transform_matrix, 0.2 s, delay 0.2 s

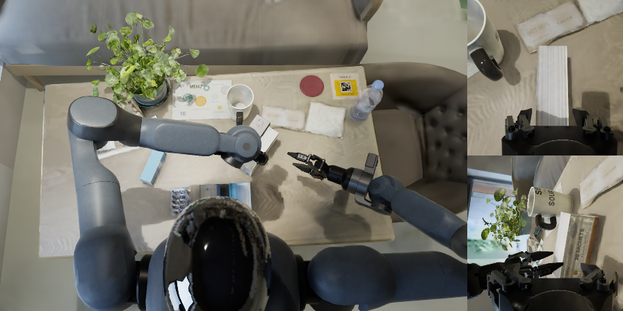R 359 -200 139, 43 85 -30, -6 -30 -95, 94. L 391 -88 84, 22 -15 -96, -57 -82 0, 65. Camera 6 -15 1267, 31 -1 -95, 0 -100 1
right matrix: 0.903 -0.059 0.426 0.359 -0.423 -0.304 0.854 -0.200 0.079 -0.951 -0.300 0.139; gripper: 0.094
left matrix: 0.793 -0.568 0.219 0.391 -0.548 -0.823 -0.150 -0.088 0.266 -0.001 -0.964 0.084; gripper: 0.065

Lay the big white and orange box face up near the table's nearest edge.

left matrix: 0.793 -0.570 0.216 0.399 -0.549 -0.822 -0.151 -0.093 0.263 0.002 -0.965 0.049; gripper: 0.056
